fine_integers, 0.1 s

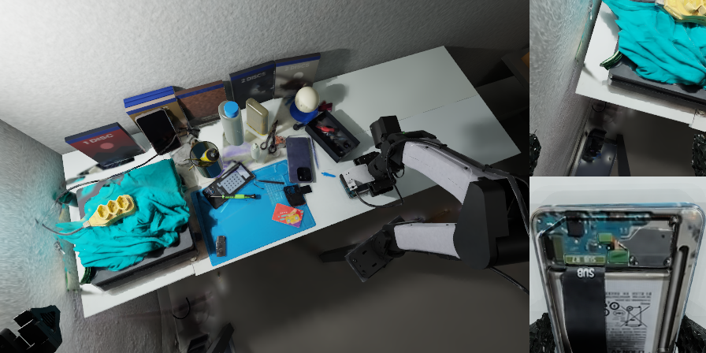R 177 -399 12, 0 1 -100, 97 -24 0, 74. L 276 359 308, 46 0 -89, 3 -100 1, 94. Camera 147 -1 768, 27 -19 -94, -56 -83 1
17682,-39942,1216,-24698,-19283,-44,7377,27561,35855,30806,30472,445,7377,9400

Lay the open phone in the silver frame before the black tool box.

17491,-40241,1505,-24658,-19442,30,8623,27557,35848,30815,30469,444,7380,9400
